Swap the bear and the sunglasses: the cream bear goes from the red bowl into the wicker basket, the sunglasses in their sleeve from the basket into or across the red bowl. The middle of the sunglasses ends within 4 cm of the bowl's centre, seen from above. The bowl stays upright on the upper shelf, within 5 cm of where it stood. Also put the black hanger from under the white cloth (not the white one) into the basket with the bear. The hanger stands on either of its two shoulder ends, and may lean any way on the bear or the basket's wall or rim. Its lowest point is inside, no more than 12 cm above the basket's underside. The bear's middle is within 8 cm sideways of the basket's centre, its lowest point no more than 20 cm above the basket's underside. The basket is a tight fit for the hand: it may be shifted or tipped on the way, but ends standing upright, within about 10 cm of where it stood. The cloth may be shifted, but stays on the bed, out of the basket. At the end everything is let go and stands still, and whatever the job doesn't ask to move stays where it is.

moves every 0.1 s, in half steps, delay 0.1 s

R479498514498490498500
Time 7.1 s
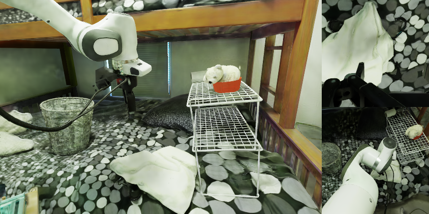C517 R468559416494597522471477593088e392451324

R457496531498482498500
R422490556497464495500
R396486576495452493500
R379480587494442491500
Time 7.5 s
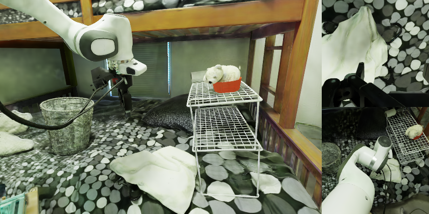C517 R461559421493597521462478590088e391451325

R372476592494438491500
R374474594494436491500
R378474595494436491500
R379478597493436493500
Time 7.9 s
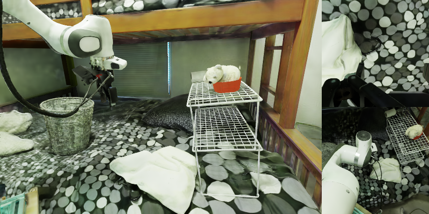C517 R440556435492598517436482575088e389451327

R381480599491436492500
R383482602491436492495
R382482606491434492495
R382482608493434493500
